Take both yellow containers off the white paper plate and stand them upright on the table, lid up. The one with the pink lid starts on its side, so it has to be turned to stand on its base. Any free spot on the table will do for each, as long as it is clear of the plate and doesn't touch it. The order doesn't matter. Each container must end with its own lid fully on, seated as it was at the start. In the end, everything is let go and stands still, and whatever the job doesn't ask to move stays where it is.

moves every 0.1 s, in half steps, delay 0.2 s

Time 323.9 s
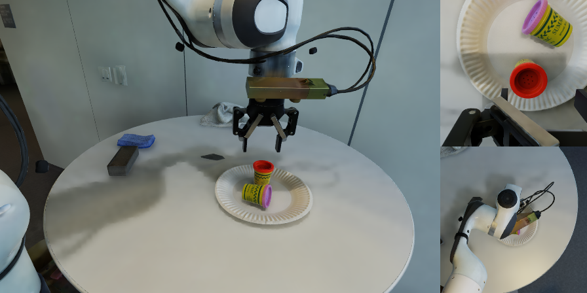C526 R527564369501600501400501497075e436460299

R507494496
R506494495
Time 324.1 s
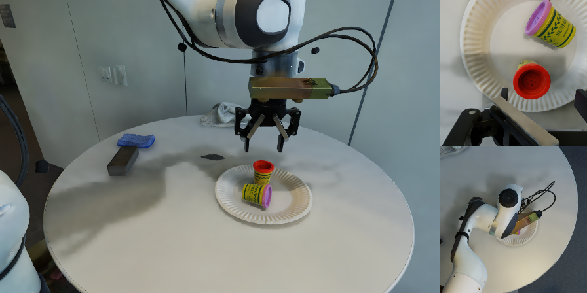C526 R528564369501600501400501497075e437460300

R506494495
R505494497
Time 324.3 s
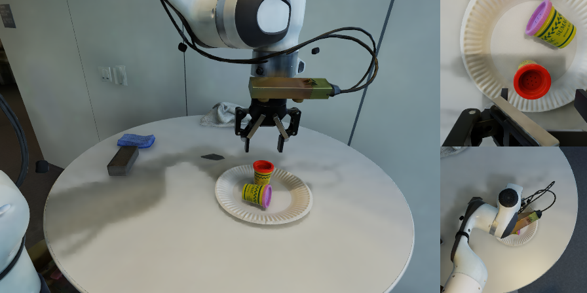C526 R528564369501600501400501496075e437460300

R504496498
hold
